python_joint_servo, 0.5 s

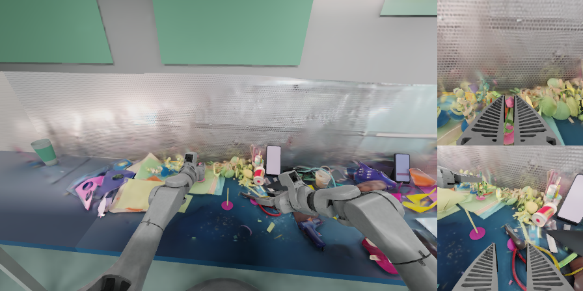R joints -78 -30 -1 -127 19 -62 20, 412 -164 80, 67 38 -64, 50 -87 0, 58. L joints 59 2 11 -89 -6 31 4, 617 120 98, 92 -13 -37, -14 -99 0, 18. Base. Camera -117 25 636, 87 0 -50, 0 -100 0
right.servo_j([-1.354, -0.523, -0.018, -2.218, 0.333, -1.089, 0.343])
right.gripper.move(0.058)
left.servo_j([1.025, 0.037, 0.194, -1.549, -0.102, 0.540, 0.062])
left.gripper.move(0.018)
base.move(0.000, 0.000, 0.000)

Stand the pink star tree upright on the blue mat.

right.gripper.move(0.060)
left.servo_j([1.228, 0.032, 0.210, -1.924, -0.082, 0.706, 0.130])
left.gripper.move(0.019)
